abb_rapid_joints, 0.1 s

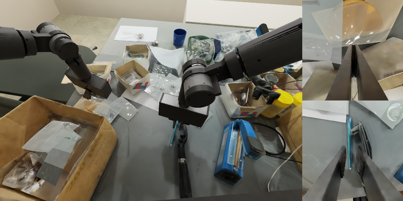R joints 6 92 143 87 100 -54 -73, 410 -133 46, 0 -1 -100, -39 -92 1, 19. L joints -24 84 49 -67 58 -55 -18, 584 210 58, 25 4 -97, 44 88 15, 0. Torso joints 502. Base. Head -3 54. Camera 153 -8 585, 59 -4 -81, -7 -100 0
T_ROB_R: MoveAbsJ [6.1,91.9,143.1,86.8,100.0,-54.1,-73.5], vmax, fine, tool0;
T_ROB_R: g_MoveTo 18.5;
T_ROB_L: MoveAbsJ [-24.2,83.7,48.6,-66.9,58.3,-54.7,-18.1], vmax, fine, tool0;
T_ROB_L: g_MoveTo 0.0;
Set_torso [501.5];
Set_base [0.0,0.0,0.0];
Set_head [-3.4,54.4];

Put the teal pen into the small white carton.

T_ROB_R: MoveAbsJ [4.3,95.1,143.3,83.1,101.0,-56.6,-73.5], vmax, fine, tool0;
T_ROB_R: g_MoveTo 18.0;
T_ROB_L: MoveAbsJ [-22.7,84.3,49.4,-66.2,58.8,-53.1,-18.2], vmax, fine, tool0;
Set_head [-3.3,54.3];
